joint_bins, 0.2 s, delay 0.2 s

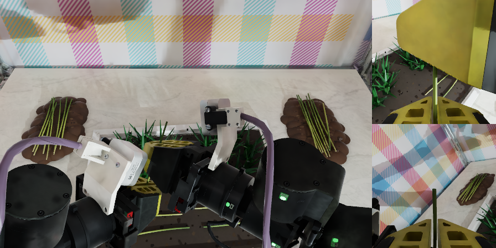R joints 61 69 36 32 5 36, 213 40 272, 57 82 -2, 67 -47 -58, 3. L joints -63 50 34 -8 -16 -15, 188 44 214, 65 -66 -39, -66 -73 14, 4. Camera -30 -1 585, 68 -1 -73, -1 -100 0

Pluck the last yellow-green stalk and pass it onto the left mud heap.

128 128 128 128 128 128 52 127 128 128 127 127 128 1
